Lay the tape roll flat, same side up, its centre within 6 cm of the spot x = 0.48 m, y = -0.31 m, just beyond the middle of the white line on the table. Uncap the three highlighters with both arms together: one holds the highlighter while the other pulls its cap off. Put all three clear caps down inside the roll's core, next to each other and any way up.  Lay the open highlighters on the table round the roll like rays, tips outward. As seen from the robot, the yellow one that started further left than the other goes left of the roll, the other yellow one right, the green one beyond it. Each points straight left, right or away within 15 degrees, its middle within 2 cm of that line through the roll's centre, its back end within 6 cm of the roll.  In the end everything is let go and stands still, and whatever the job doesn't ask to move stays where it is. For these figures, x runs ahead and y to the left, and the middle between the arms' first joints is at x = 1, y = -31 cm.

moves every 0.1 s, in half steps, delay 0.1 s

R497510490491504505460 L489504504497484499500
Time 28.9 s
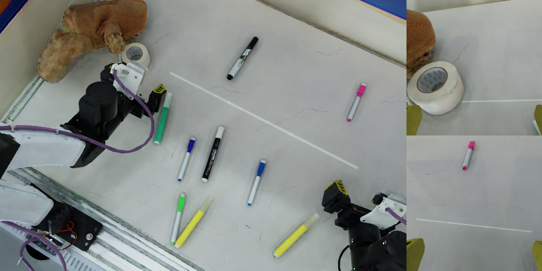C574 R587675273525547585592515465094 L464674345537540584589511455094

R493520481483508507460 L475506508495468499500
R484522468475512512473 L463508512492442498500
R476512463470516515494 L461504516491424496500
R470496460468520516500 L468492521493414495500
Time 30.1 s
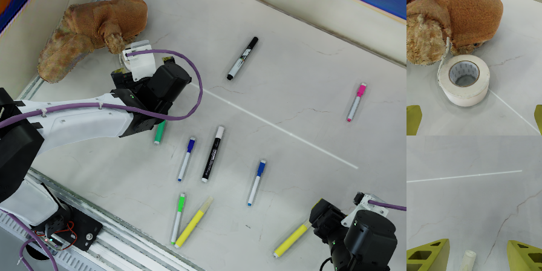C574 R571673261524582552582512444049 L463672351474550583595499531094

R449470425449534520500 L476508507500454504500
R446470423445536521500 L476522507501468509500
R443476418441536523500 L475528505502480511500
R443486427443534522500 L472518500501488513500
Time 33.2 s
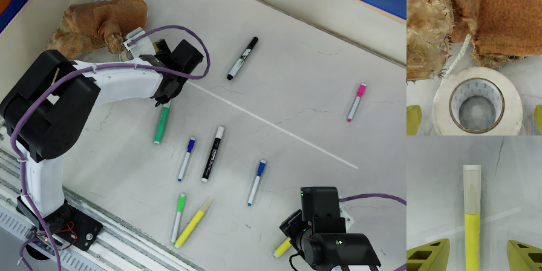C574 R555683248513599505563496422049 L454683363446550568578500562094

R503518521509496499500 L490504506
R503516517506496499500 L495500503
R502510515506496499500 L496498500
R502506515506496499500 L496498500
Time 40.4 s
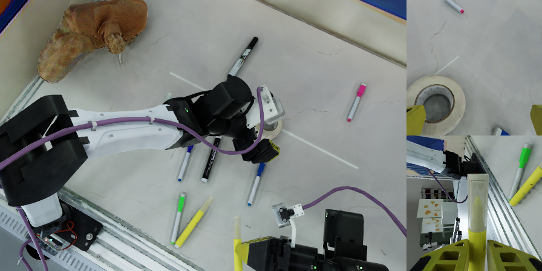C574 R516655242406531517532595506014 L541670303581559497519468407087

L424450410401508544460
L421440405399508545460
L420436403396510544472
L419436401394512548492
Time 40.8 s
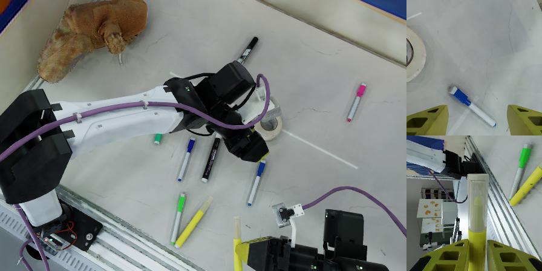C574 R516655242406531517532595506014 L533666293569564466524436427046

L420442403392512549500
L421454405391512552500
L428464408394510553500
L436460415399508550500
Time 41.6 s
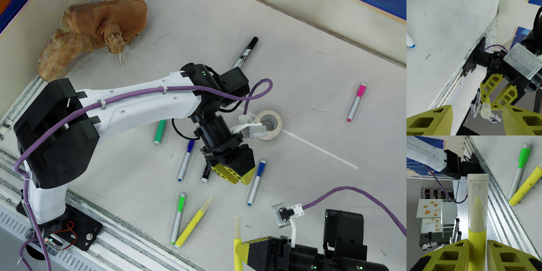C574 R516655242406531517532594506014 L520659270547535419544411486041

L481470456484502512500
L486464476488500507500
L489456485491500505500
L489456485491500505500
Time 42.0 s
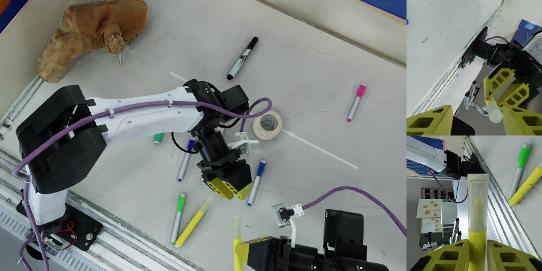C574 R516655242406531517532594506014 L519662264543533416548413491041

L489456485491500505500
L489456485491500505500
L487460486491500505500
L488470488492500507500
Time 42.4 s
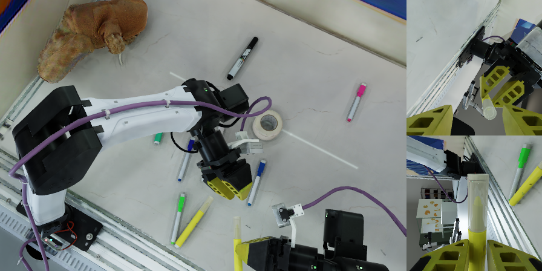C574 R516655242406531517532594506014 L519659264544532416547412491041

L490484492493500508500
L494496494495500507500
L496500498497500506500
hold
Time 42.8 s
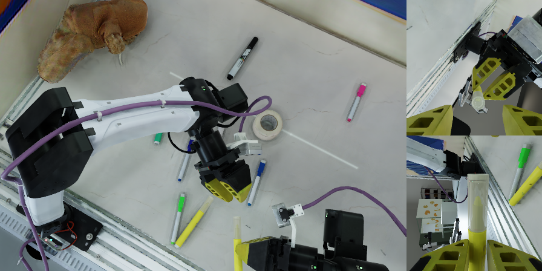C574 R516655242406531517532594506014 L517656263543530415549413494041

hold
hold
L501504502
L501504502
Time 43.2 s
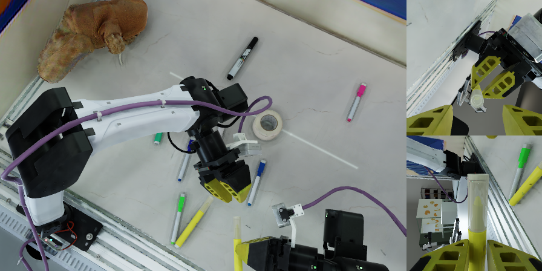C574 R516655242406531517532594506014 L517655263543530415550414494041

L501504502
L501506502
L500504500
L500504500
L500504500
L500504500
L500504500
L500504500
L500504500
L503504494502500499530
L505504485502500499530
L506506466502500499515
L505506453
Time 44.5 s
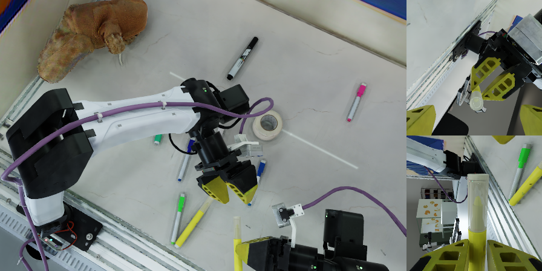C574 R516655242406531517532594506014 L518656261542531415551414495070

L504498456
L511490471505498493500
L513490490505496493500
L510494501505496493500
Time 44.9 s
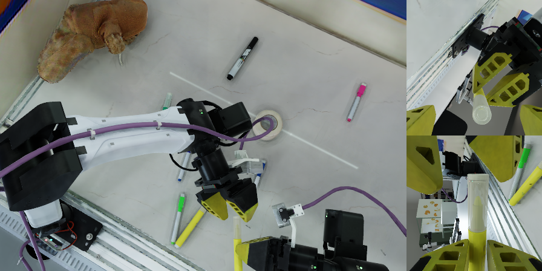C574 R516655242406531517532594506014 L518657254541530414552415495070

L504496502504496495500
L501496502504498495500
L498496501504498495500
L498496501506498494500
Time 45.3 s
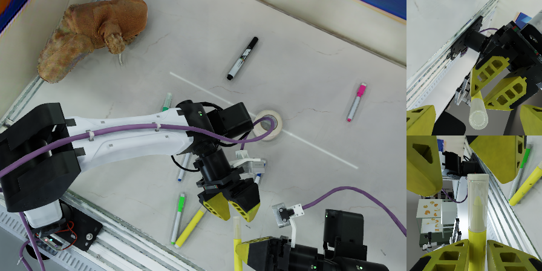C574 R516655242406531517532594506014 L518657254542530414553415496070

L498496501504498495460
L501498502504500495460
L502502503503500498460
L501506502503500501470
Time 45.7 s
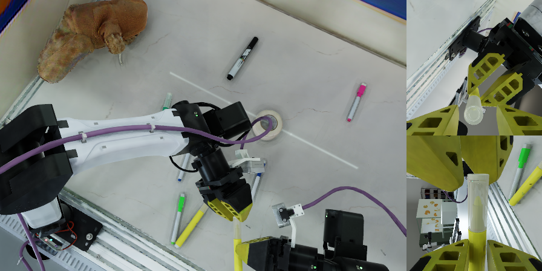C574 R516655242406531517532594506014 L518656254543530415550414495026

L501506502503500501480
L503500501499500498487
L500500500499500498487
L503500501499500498487
L502500499
hold
R497504490496500500490 L503500510501498497490
R494508482491500501490 L507500519502496496490
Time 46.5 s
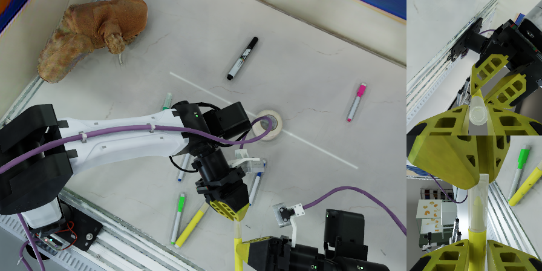C574 R516655242406531517532594506014 L518656254543531415551414494013

R489514462479498503490 L513500539508492493490
R486522444468498505490 L518502554513490490490
R481530423456496505490 L526502575518486487490
R476536403444496507490 L530502596523480484490
R473540391437494507490 L537502611525476483490
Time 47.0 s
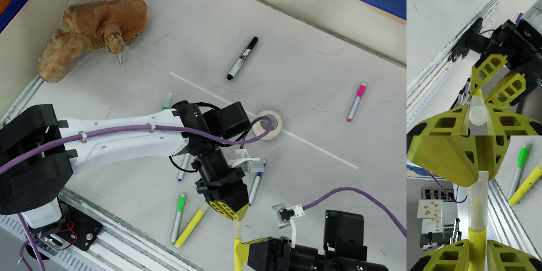C574 R516656241406531516532595503014 L518657255544533416550414493013

R476536396439494506490 L542498608526478480490
R486518432460496503490 L529506566521488488490
R490514448470498501490 L520516542516494495490
R491510461478498501490 L513520530511496498490
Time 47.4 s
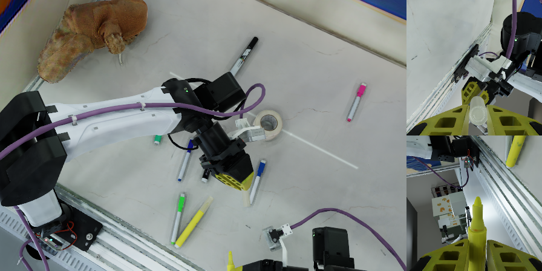C574 R513660229405530506529594481014 L523655269556536425543410489013

R494508469484498500490 L511520523507496500490
R495506475487498501490 L509520523505496501490
R496506477488500500490 L508522521505496504490
R496506477488500500490 L507522519503496505490
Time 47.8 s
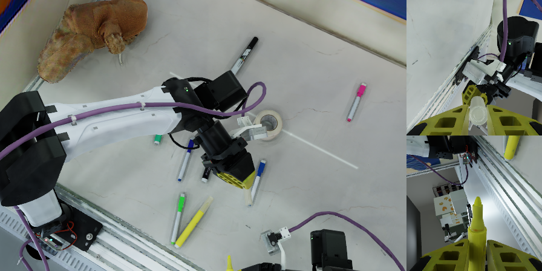C574 R512661228405530505529593478014 L523655270556536426541410487013

R496506477488500500490 L507522519503496505490
R496504481493498500490 L506518518
R497502488 L503510512
R499500494 L501502506
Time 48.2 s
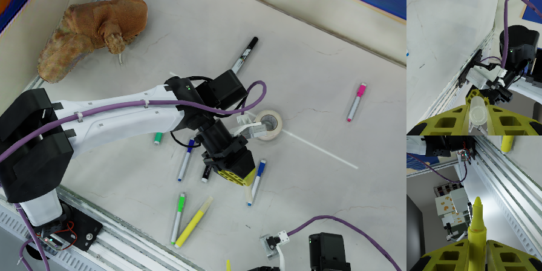C574 R512661226405530503529592474014 L524657272557538427543411487013

hold
hold
L498502497
L498502497
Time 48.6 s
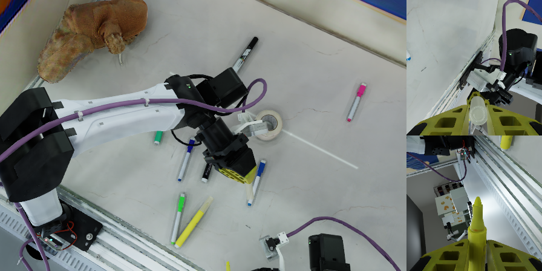C574 R512661225405531503529592473014 L524657273557538428542410486013

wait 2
R514510515488510491490
R525518532477520484490
R557524566463544468490
R585528601457564454490
R609524631453580444490
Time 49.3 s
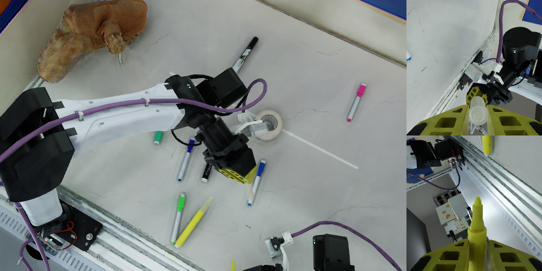C574 R515664227408540507533584456014 L524657273557538428542410486013

R623518648450588439490
R632518650448594438490 L493510516515500505490
R637518647447596436490 L487520533529500511490
R640520641446596435490 L486526580559498514490
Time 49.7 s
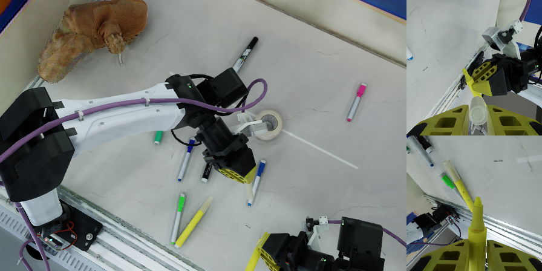C574 R530667245430568523531558425014 L524658273557541428543411484013

R641520635446594435490 L482530619585496518490
R634514626447590434490 L484526655603494518490
R628512613447586436490 L484522671613492520490
R617512596450580441490 L489518664606492519490
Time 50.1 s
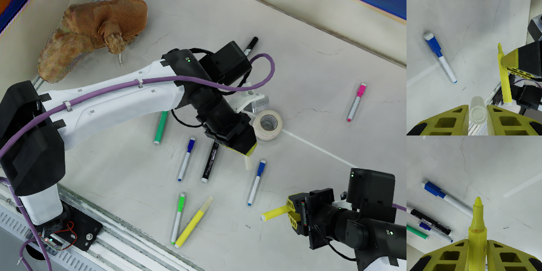C574 R548668265465591523509528404014 L525658291557567452548426453013

R609512584453572447490 L490512654598490517490
R596510569457564451490 L493508615572492511490
R587510558460556456490 L495504579550494506490
R578512550464550458490 L502496555532498500490
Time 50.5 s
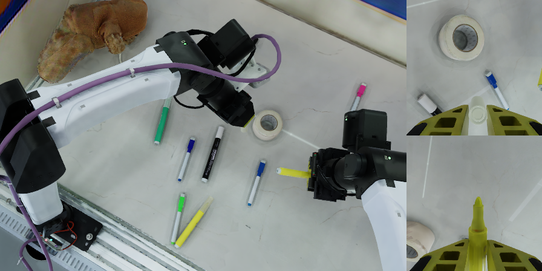C574 R561669282491599509482507402014 L523660310552584485555454430013

R573514545465548460490 L509492539523498496490
R566532549473542465490 L509488532518498494490
R559548554479536468490 L512488528515498494490
R545570541489524477490 L513488527514500492490
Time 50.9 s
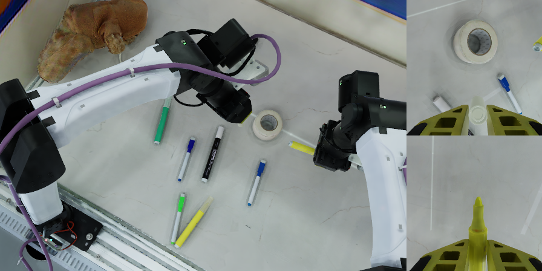C574 R569671293505600497463500407014 L522661312550586490556459428013

R533584532496514481490 L512486525514500492490
R522574515497508488490 L513488522512500493490
R519568512498506489490 L509488516509498495490
R518558510498504489490 L506490510
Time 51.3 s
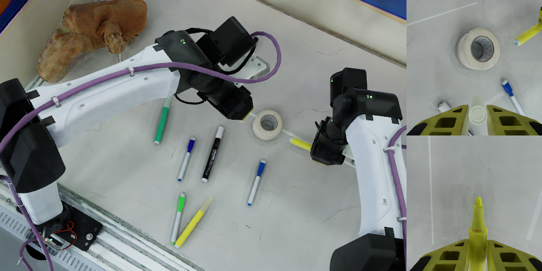C574 R571679295509599492457497410014 L523660315551586494555462426013

R518552508497504490490 L502494503
R519542509498504489490
R519538512498504489490
R518536510498504489490
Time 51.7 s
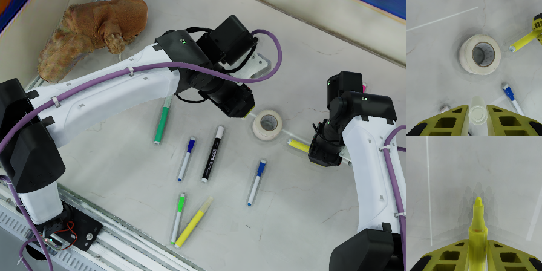C574 R571682295509599491457496410014 L524659316552585496555462426013

R519534509498504489490
R518532510498502489490
R518532510498502489490
R517528509499502491521
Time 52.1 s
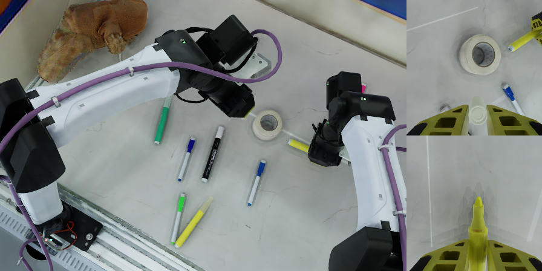C574 R572684295510599491457496410014 L524659316552585496555462426013

R511514507500502493521
R507502508504502495518
R504498502
hold
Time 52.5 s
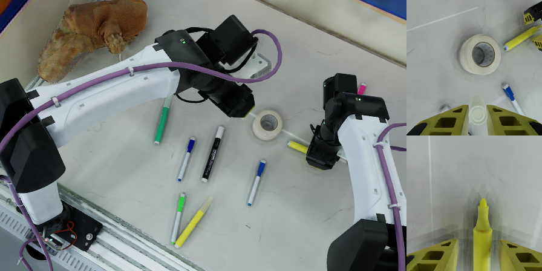C574 R573687296513599491456497410034 L524659316552585496555462426013

R499498498
R499494498
R499474503504500500500 L514508508515506505490
R500456507511500498500 L529518518533510509490
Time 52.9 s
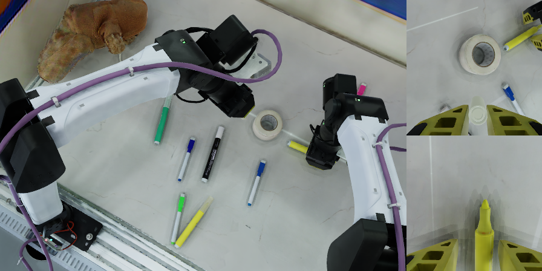C574 R573687296514599491456498410034 L524659316552585496555463426013

R502424511518500499500 L562532524556518516490
R502394515526500497500 L594550522571528523490
R501378518530500496500 L599564503557528522490
R502382515530500496500 L582568489541524518490
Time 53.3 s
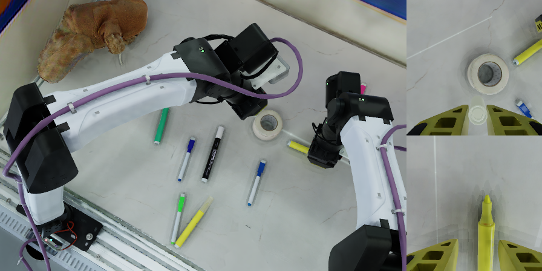C574 R574682297514599496455503411034 L533660319549587512550484415013

R501418509520500498500 L542550496523514512490
R500452504512498500500 L522530506516508507490
R499472503507498500500 L513518511511504503490
R499474503507498500500 L514516508508504502490
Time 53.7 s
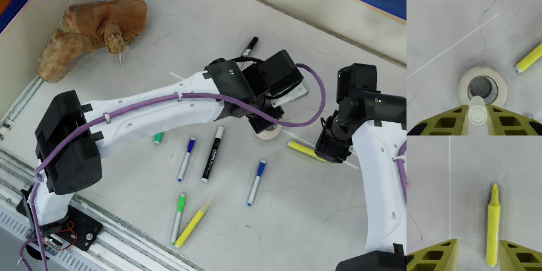C574 R574672299516599504455511411034 L539665316545587518544496410013

R498474501507498500500 L512518505506504503490
R498474501507498500500 L511520503504504502490
R499472503507498500500 L509520504
R499474505507498500500 L505518501
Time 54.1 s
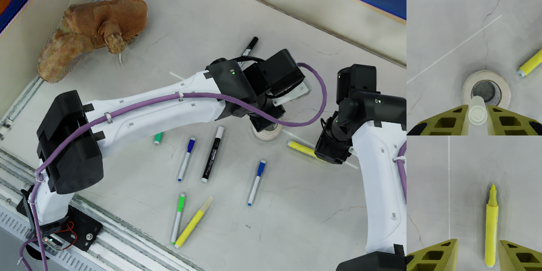C574 R574672298516599504455511411034 L540665318545587520543498410013

R499482505 L503510501
R500494504
R499500503 L502496499
R499500503
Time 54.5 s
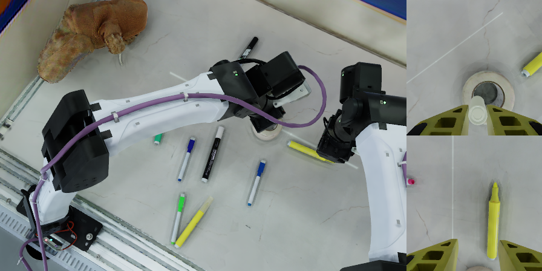C574 R574669299516599506455513411034 L541668318544587520543499410013

R498500504
R498500504
hold
hold
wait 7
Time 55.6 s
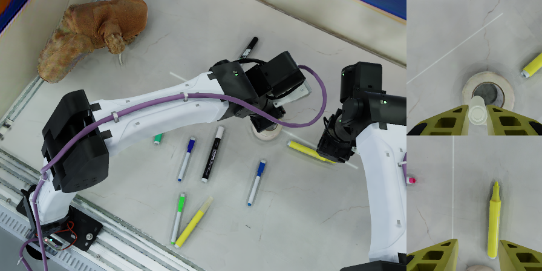C574 R574669299516599507456513411034 L541668318544587520543499410013

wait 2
R498490489497500499500 L506502494
R497478479 L515504489501502497490
R492460463496500500500 L513502490
R489440449494498501500 L512504493
R488436447496498500500 L507504496
